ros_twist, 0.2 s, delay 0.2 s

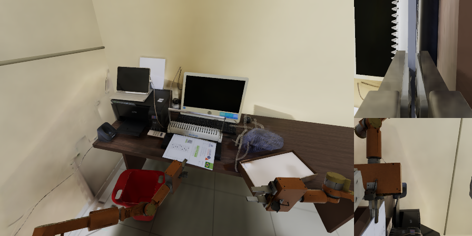R 472 -277 132, 1 100 0, 0 0 100, 57. L 705 -38 24, 85 -53 4, 4 -1 -100, 1. Base. Camera 162 0 684, 82 1 -57, 2 -100 1

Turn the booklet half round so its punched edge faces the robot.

right_twist: {linear: {x: 0.000, y: 0.000, z: 0.000}, angular: {x: 0.00, y: 0.00, z: 0.00}}
right_gripper: {position: 0.055}
left_twist: {linear: {x: -0.072, y: 0.024, z: 0.070}, angular: {x: -0.15, y: -0.03, z: -0.47}}
left_gripper: {position: 0.000}
cmd_vel: {linear: {x: 0.000, y: 0.000}, angular: {z: 0.00}}
